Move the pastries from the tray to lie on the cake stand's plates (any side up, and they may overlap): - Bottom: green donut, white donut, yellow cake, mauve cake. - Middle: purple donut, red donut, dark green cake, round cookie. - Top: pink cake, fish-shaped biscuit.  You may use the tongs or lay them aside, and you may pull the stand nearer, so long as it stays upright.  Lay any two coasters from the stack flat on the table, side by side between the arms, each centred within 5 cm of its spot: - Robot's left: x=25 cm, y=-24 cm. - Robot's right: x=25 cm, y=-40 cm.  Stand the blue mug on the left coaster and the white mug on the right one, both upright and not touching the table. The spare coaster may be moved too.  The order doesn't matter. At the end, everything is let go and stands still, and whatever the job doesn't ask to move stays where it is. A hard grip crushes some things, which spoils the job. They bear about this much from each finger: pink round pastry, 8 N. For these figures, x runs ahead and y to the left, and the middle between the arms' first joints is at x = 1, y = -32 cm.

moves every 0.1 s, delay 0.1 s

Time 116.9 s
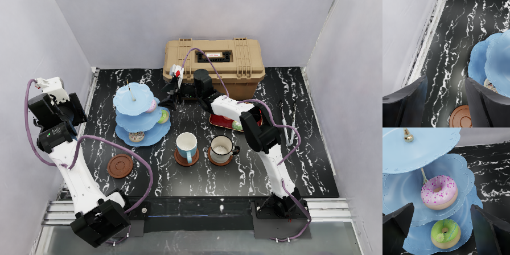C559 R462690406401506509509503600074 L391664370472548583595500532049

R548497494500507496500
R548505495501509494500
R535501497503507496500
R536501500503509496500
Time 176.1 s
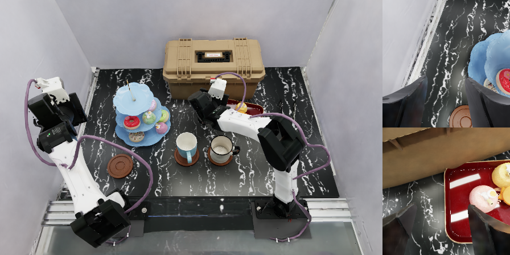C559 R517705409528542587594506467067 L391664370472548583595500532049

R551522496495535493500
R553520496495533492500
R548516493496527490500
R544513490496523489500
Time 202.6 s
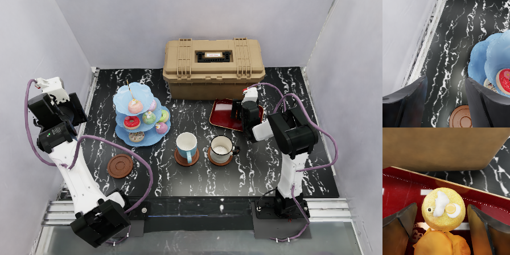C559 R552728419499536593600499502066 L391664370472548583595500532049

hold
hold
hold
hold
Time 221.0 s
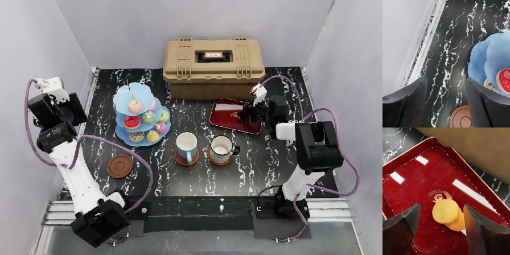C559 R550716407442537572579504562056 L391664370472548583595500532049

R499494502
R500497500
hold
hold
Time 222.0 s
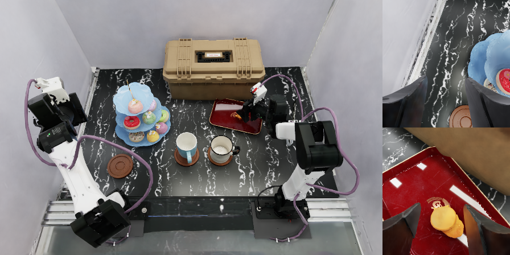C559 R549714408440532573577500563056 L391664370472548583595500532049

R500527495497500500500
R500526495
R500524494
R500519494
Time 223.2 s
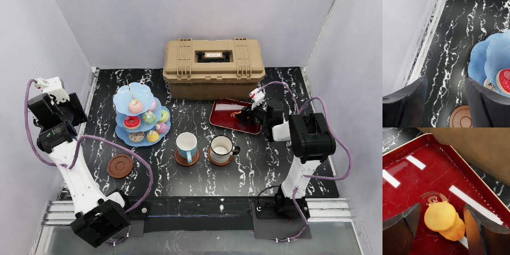C559 R549723409440532573577500563056 L391664370472548583595500532049

R500514493496501500500
R500514493495501500500
R500513493496501500500
R500509496497501500500
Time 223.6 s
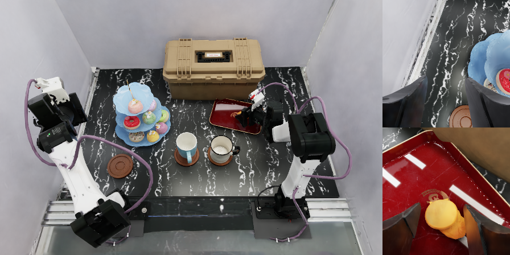C559 R549725408440533573577500563056 L391664370472548583595500532049

R500505498
hold
hold
hold
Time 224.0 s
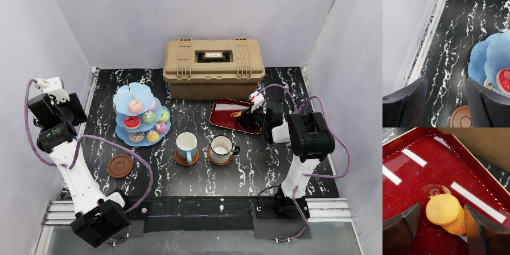C559 R550727407441534573578501563056 L391664370472548583595500532049

hold
hold
hold
R500500500500500500494
R500500500499500500494
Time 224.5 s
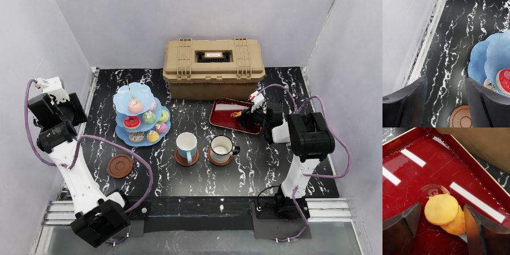C559 R550727407441534573578501562056 L391664370472548583595500532049

R500500500500499500488
R500500500500499500488
R500500500500499500488
R499500499499499500488
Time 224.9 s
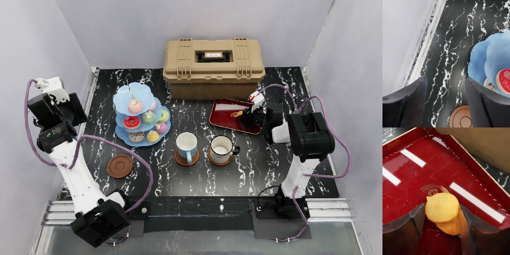C559 R550726408441534573578501562041 L391664370472548583595500532049

R499500499499499500488
R499500499499499500488
R499500499499499500494
R499500499499499500494
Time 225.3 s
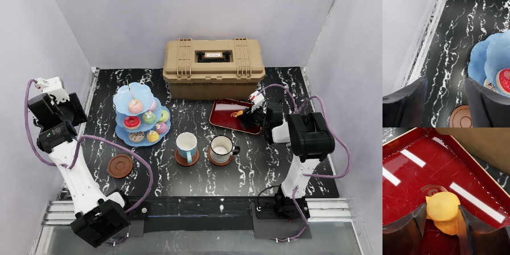C559 R550726408441534573578501562039 L391664370472548583595500532049

R499489501502499500494
R498477503505499500504
R498467503504499500500
R499456503505499500500
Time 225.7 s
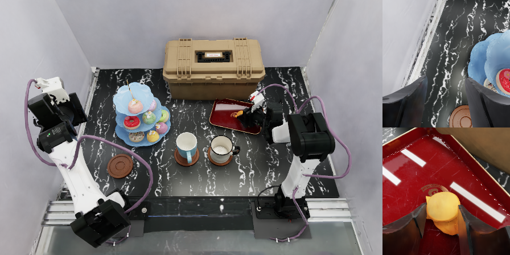C559 R550726407441535573578501562039 L391664370472548583595500532049

R499459505506500501500
R499469505506500501500
R499484504503500500500
R500491503
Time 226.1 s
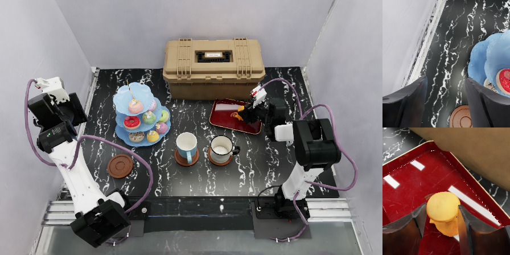C559 R550718408441532574578500562039 L391664370472548583595500532049

R500490504
R500487505504500500500
R500486506505500500500
R500488504504500500500
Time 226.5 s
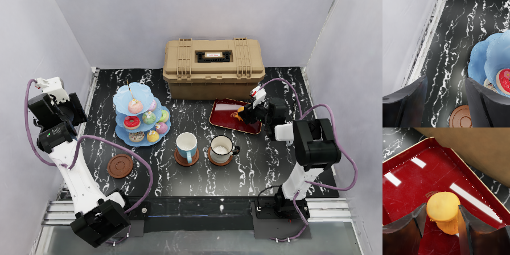C559 R550718407441534573578501562039 L391664370472548583595500532049

R499490503504500500500
R500493502
R500496501
R500498501
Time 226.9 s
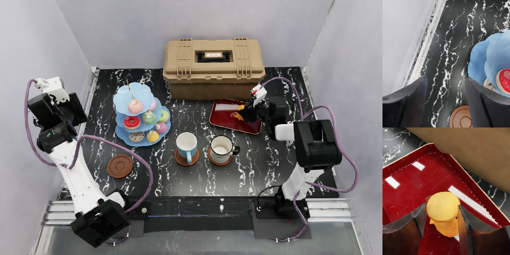C559 R550716408441532574578499562039 L391664370472548583595500532049

R500498501
hold
hold
hold
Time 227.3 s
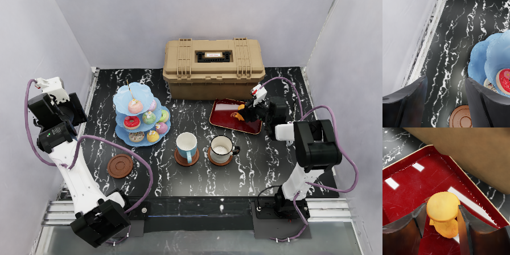C559 R550715408441531575578499562039 L391664370472548583595500532049

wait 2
R500502499
R487499499
R474495499499501501500
R461492499
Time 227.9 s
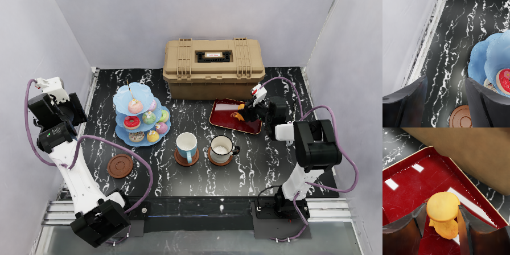C559 R549715408441531575578498563039 L391664370472548583595500532049

R455488501499503501500
R457486504500505501500
R474491505499507501500
R476494503498507501500
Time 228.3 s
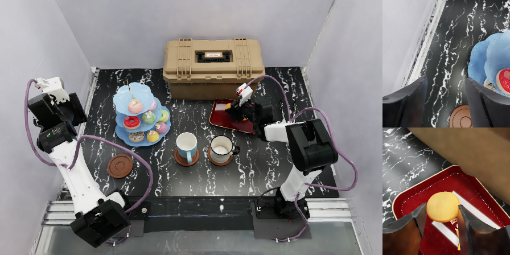C559 R533711407438529573575497566039 L391664370472548583595500532049

R474495501497508501500
R465492501497507501500
R471494500497506501500
R473496498496506500500
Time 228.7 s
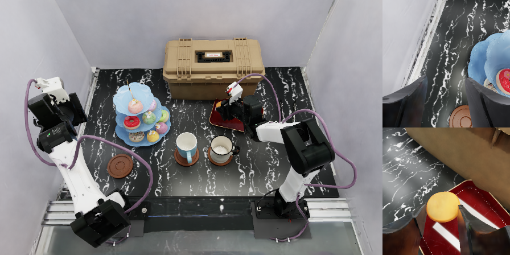C559 R522707407439527574577496564039 L391664370472548583595500532049

R475499496495508500500
R468498494495508500500
R473499494496506500500
R474499493496506499500
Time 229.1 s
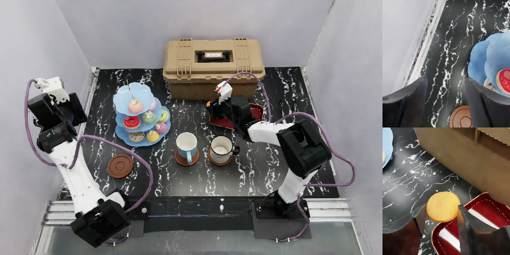C559 R511704405440526576578497563039 L391664370472548583595500532049

R477501493495508499500
R471499490495508499500
R475501491496506499500
R474502489496506499500
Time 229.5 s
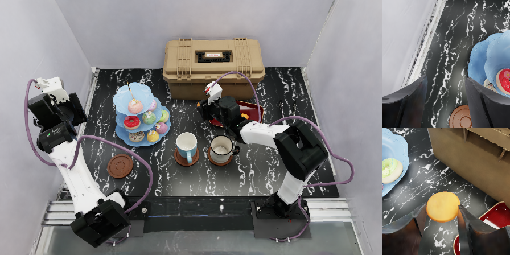C559 R501699401441525577579497562039 L391664370472548583595500532049

R476504491495508498500
R470502489495508498500
R476506491495507498500
R476511489495507497500
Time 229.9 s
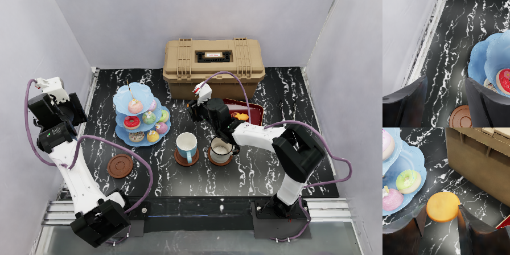C559 R491693397441523578580498560039 L391664370472548583595500532049

R477516489494508496500
R470513487494508496500
R476513489495506496500
R476513486495506496500
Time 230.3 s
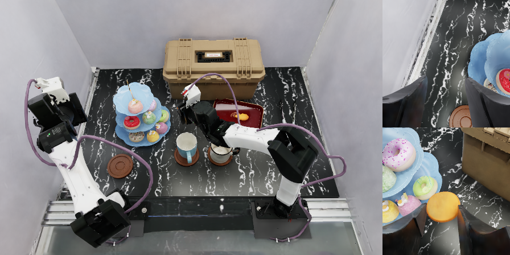C559 R481691392443523579581499559039 L391664370472548583595500532049

R478516485496508496500
R472516482496508496500
R478518485496507496500
R478519482496506495500
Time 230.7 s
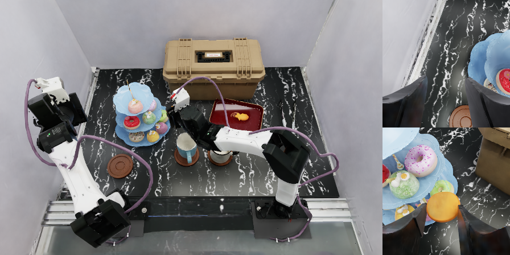C559 R471689386444522580582500558039 L391664370472548583595500532049

R480519482496508495500
R475518478497508496500
R481520482497507496500
R480522479497506495500
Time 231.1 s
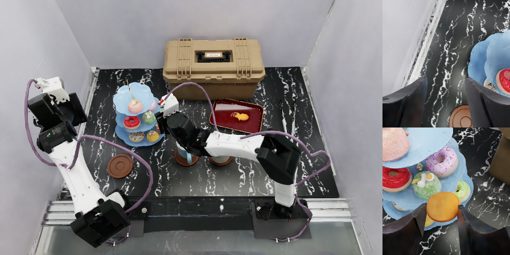C559 R463688379445522580582500557039 L391664370472548583595500532049

R481522480497507495500
R475520477497508495500
R482520482497507495500
R479525487497506495500
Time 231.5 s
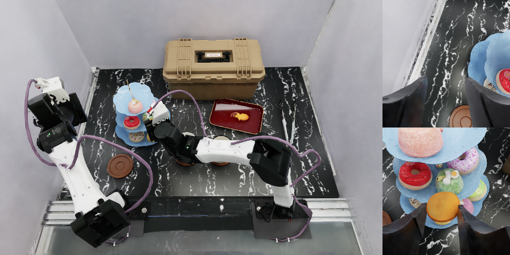C559 R454688371446522581583501555039 L391664370472548583595500532049

R477528496497507494500
R483527502498507494500
R487530512498506494500
R494531516498505493500
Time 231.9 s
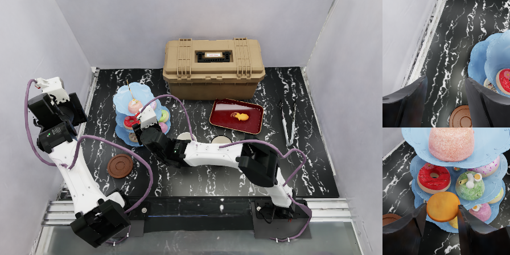C559 R446689369447522582584502554039 L391664370472548583595500532049

R492527520498504495500
R493528518498504495500
R498531518498504494500
R499531515498503494500
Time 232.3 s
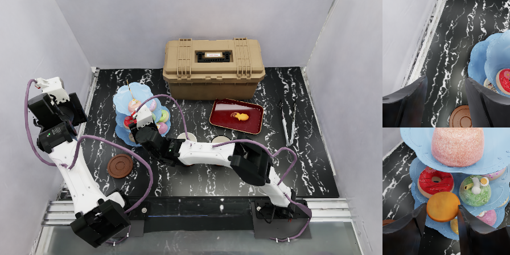C559 R442691372448522582585502553039 L391664370472548583595500532049

R499530511498502494500
R498528509498501495500
R498526508498501495500
R498526508498501496500
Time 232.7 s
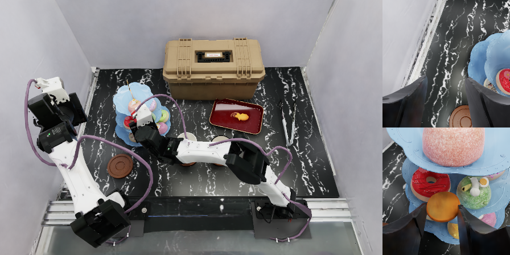C559 R442696375450523583586501552039 L391664370472548583595500532049

R498526509499501496500
R498524508499501496500
R499521507499501497500
R499518505499501497500
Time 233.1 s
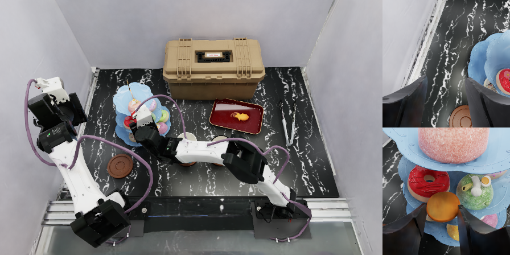C559 R441698376450524583586500552039 L391664370472548583595500532049

R499515505499501497500
R500515504499501497500
R500515504499501497500
R501516504499501497500
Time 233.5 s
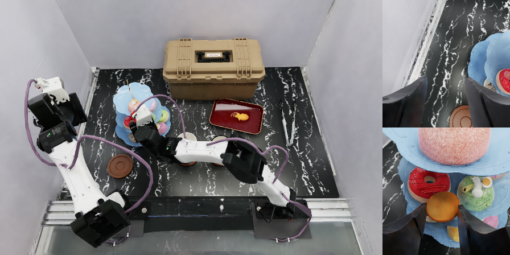C559 R441699376450524583586500552039 L391664370472548583595500532049

R501513503499501497500
R501507502
hold
R501497499
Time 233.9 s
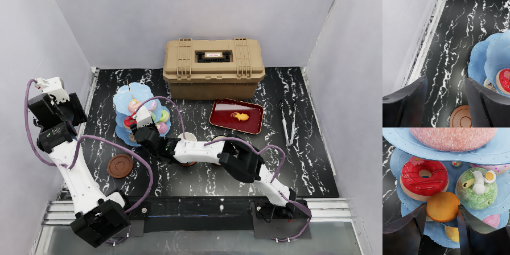C559 R441703377451526583586499551039 L391664370472548583595500532049

hold
hold
hold
hold
hold
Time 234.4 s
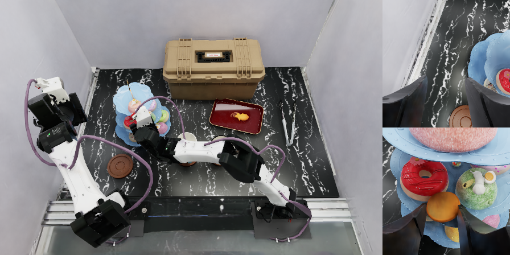C559 R441703377451527583586498551039 L391664370472548583595500532049

R500498500
R500498500
R500498500
R500498500500500500515
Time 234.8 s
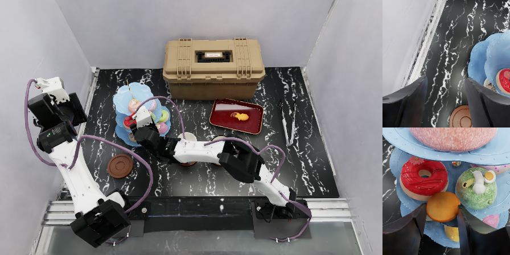C559 R441703377451527583586498551039 L391664370472548583595500532049

R500498500500500500515
R500498500500500500512
hold
hold
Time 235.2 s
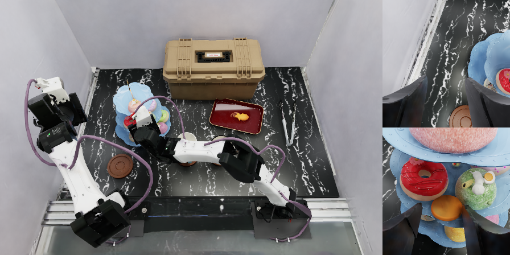C559 R441703377451527583586498551053 L391664370472548583595500532049

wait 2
R502491498501500501500
R503484496501500502500
R506479490
R510474484500500500500
R517472476
R521474467
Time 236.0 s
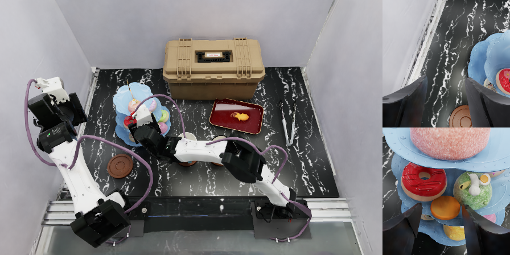C559 R442699377451527583586498551053 L391664370472548583595500532049

R531482468500499500500
R537488475499498500500
R544493493498497499500
R544492506498496501500
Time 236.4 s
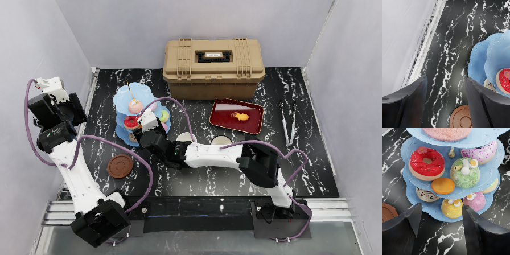C559 R451693367450528582585496553053 L391664370472548583595500532049

R543492515498493502500
R530496514498494502500
R527497511499492501500
R525499508499489501500
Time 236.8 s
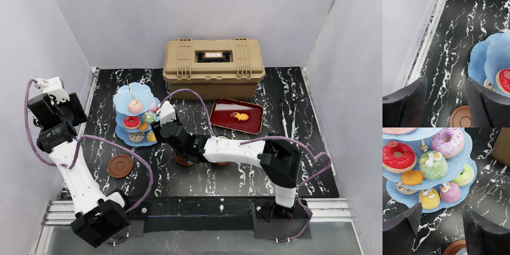C559 R465690373450530581585498553053 L391664370472548583595500532049

R534503507498488499500
R526499507499490501500
R527497510500490502500
R526502508500488501500
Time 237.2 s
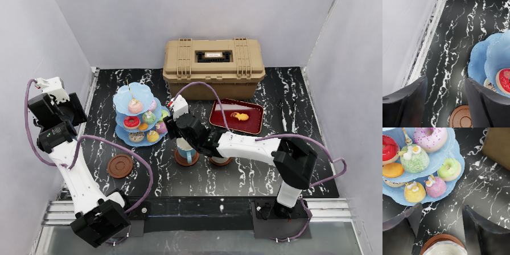C559 R476690377446533577582499558053 L391664370472548583595500532049

R533509508499487499500
R524506506500489500500
R525504507500489501500
R524506506500487501500
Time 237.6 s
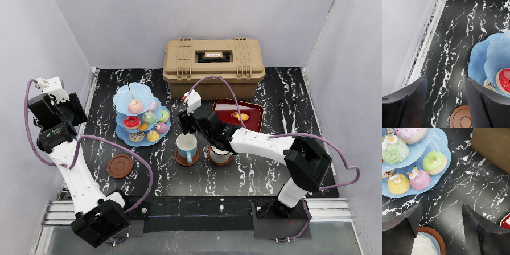C559 R487692382443536573579499562053 L391664370472548583595500532049

R530511507500486500500
R524508506501488500500
R524507506501488500505
R523507504501486500505
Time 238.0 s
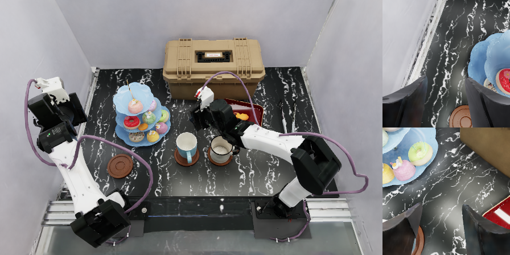C559 R498695387439539569575500566053 L391664370472548583595500532049

R529510506501485500500
R524508505501488501500
R524510504501487500500
R522511502501486500500
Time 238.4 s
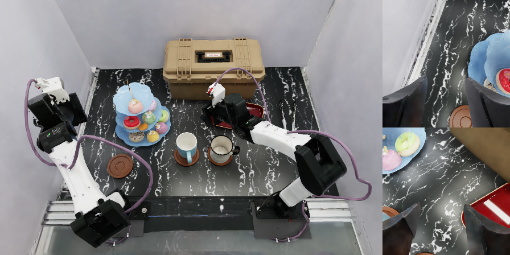C559 R508697391436541565571501570057 L391664370472548583595500532049

R528513504501485500500
R524512503501488500500
R524516502500487500500
R522521500499486499500
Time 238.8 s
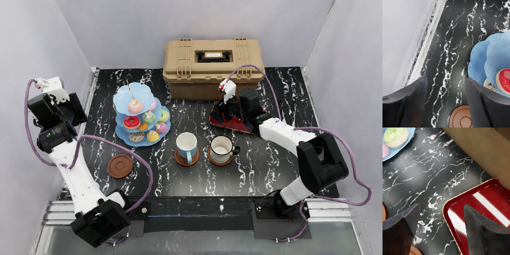C559 R517699396432540562568501573057 L391664370472548583595500532049

R528527502498485498500
R523528500497488498500
R523532500496488498500
R521531499496486499500
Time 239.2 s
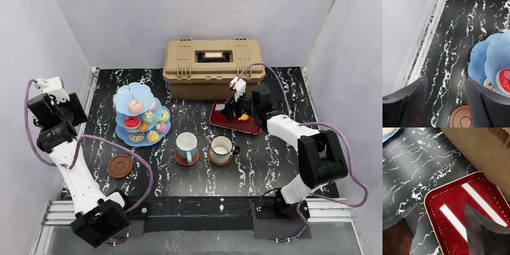C559 R528701400429541558563500577057 L391664370472548583595500532049

R526532502497485499500
R522526502497488499500
R520522503498488500500
R514517502499487500500
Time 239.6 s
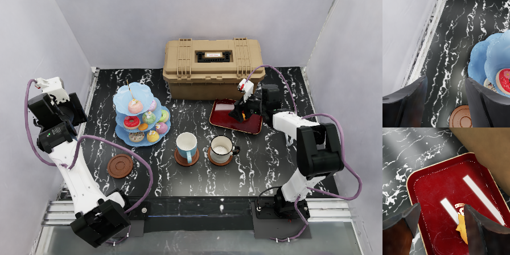C559 R539709403428544553559501581057 L391664370472548583595500532049

R514518502499487501500
R516520501498489501500
R513520498497490501500
R504515495498491502500
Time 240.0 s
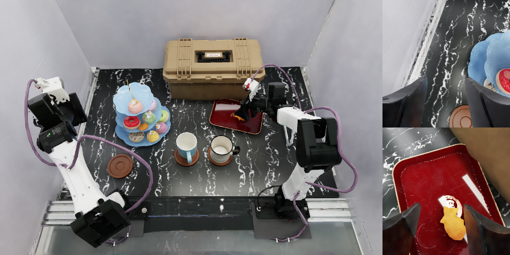C559 R545712406425545549555500584057 L391664370472548583595500532049

R501512494498491502500
R501511494498492503500
R503512495498493503500
R504513496497494503500
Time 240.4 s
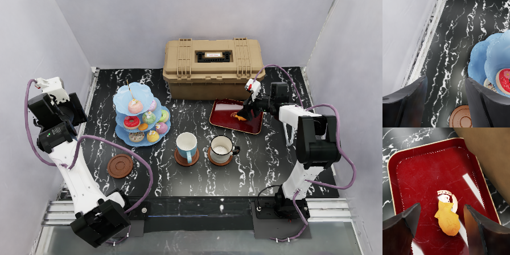C559 R547714406424546546552499586057 L391664370472548583595500532049

R502513495497493503500
R502512496497493503500
R501511496497493503500
R499510494497494504500
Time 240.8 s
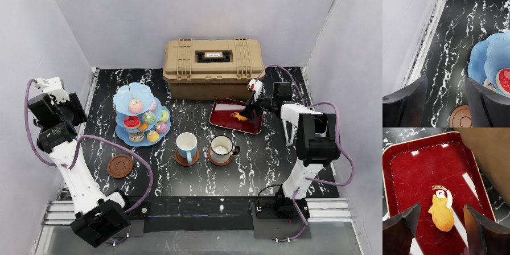C559 R550715408424547545550498586057 L391664370472548583595500532049

R496509493497494504500
R494508492497495504500
R494508492497495504500
R494508492497495504500
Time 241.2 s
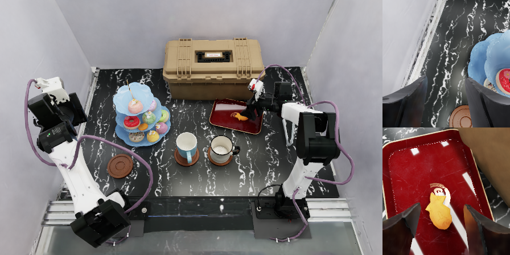C559 R551716408424547545550498587057 L391664370472548583595500532049

R495507493498496504500
R497505495498497503500
R498502496
R499501497
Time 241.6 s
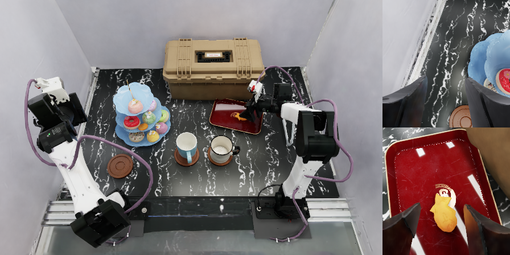C559 R550717407421545541546502589057 L391664370472548583595500532049

R500502498
R501502499
R501502499
R501502499
R501502499
R500502499
R500502499
R500502499
R500502499
R501511499
R501518500
